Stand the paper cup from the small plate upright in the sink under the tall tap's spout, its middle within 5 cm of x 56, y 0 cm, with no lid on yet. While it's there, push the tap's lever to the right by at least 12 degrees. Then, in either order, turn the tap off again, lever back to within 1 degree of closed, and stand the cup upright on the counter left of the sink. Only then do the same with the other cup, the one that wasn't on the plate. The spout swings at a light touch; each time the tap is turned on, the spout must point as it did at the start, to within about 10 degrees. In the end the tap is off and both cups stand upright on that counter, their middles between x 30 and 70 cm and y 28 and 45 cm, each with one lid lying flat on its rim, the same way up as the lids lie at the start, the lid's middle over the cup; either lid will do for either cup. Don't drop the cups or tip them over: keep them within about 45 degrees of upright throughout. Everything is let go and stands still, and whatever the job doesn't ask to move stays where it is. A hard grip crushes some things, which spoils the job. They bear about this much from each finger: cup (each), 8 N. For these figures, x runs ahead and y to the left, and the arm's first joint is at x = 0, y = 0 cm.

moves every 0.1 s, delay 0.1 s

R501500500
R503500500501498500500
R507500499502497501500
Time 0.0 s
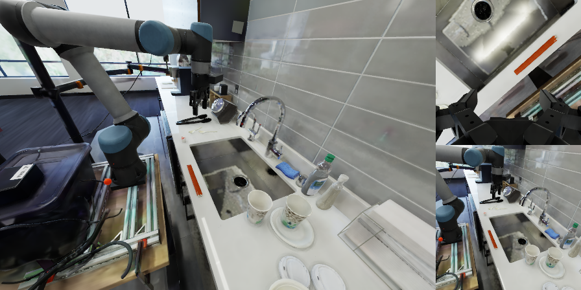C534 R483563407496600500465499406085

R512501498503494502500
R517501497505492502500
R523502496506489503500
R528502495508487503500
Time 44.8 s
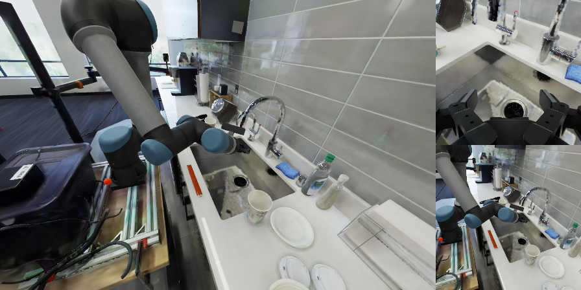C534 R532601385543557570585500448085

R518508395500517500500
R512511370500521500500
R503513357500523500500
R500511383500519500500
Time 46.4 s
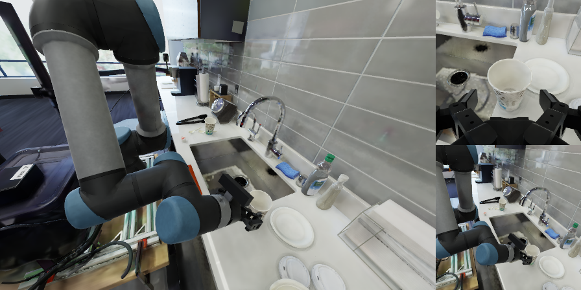C534 R532607322564557551562500421085

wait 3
R502504502
R504508503
R505511505
R507514506
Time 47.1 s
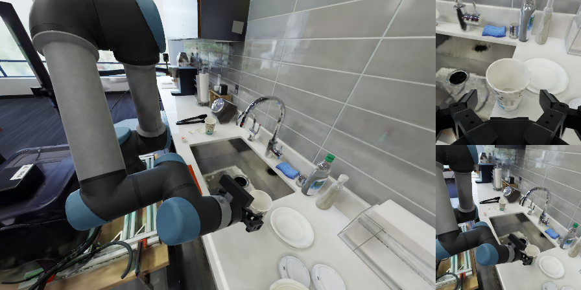C534 R533607322565557551562500421085

R507516507
R507517507
R507517508
R507517508
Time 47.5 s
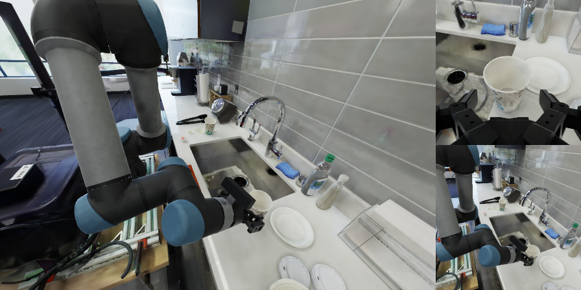C534 R535611323565557550562500421085

R508517508
R508517509
R509516509
R509515510
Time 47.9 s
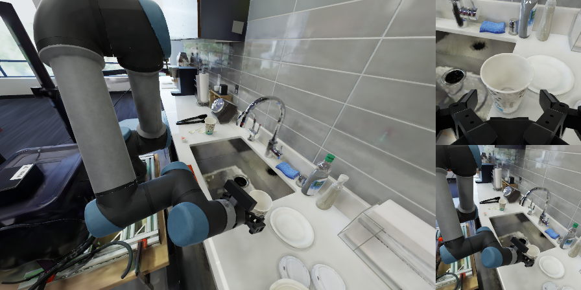C534 R537615325565557550562500421085

R509514510
R510514511
R510513512
R511512512
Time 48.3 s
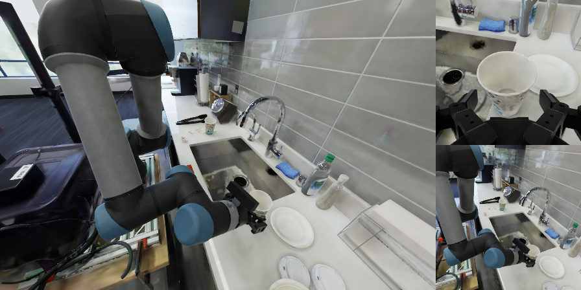C534 R539618327565557550562500421085

R511512512
R512511512
R512511512
R513510512
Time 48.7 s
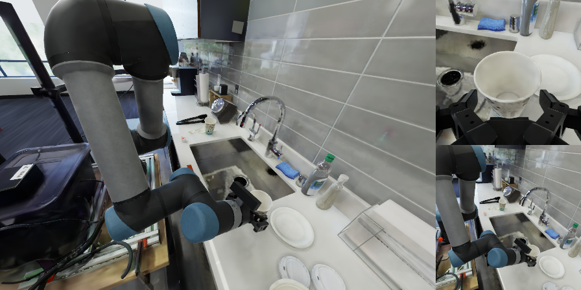C534 R542621329565557551562500421085

R510508510
R508506508
R505504505500500500492
R503502503500500500492
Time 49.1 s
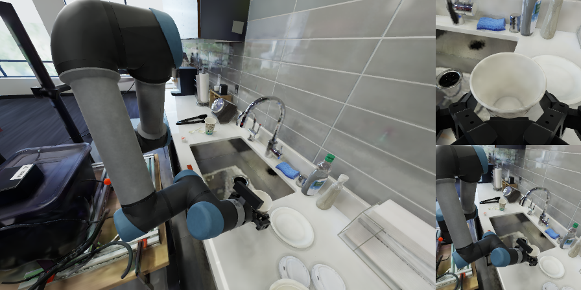C534 R544622331565557551562500421085

R501501502500500500492
R501501502
R500498502
R500496501
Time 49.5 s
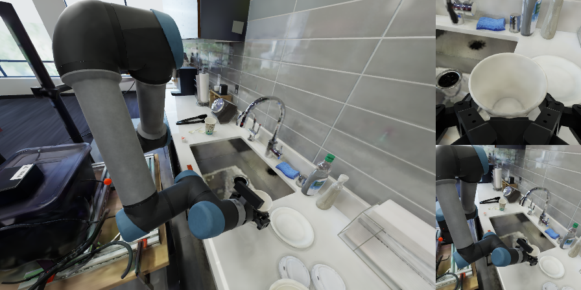C534 R545623331565557551562500421077

R500488501
R500479501
R499468503500499500500
R499460505500498500500
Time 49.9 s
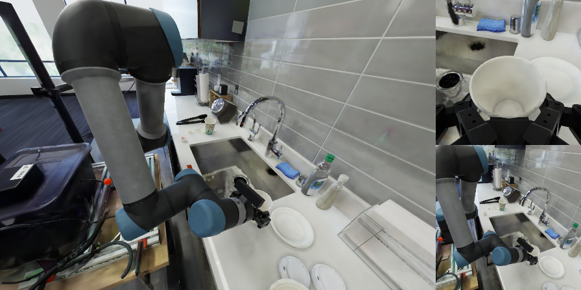C534 R545619332564557551562500421077

R497455517500495500500
R495452528499492500500
R494457535499491500500
R494463538499490500500
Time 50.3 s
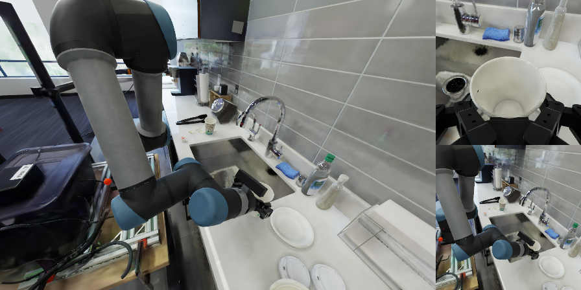C534 R544609336562557554565500424077

R495474529499492500500
R496483520500495500500
R497490511
R498494505
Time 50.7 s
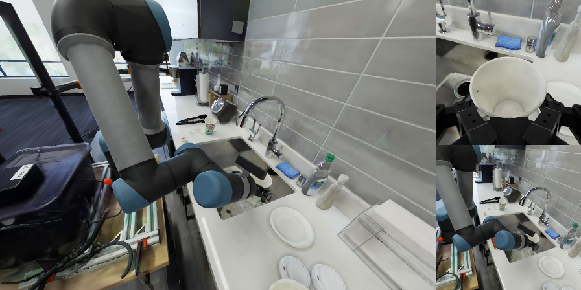C534 R543604343559557557569500428077

R499496502
R499497501
hold
hold
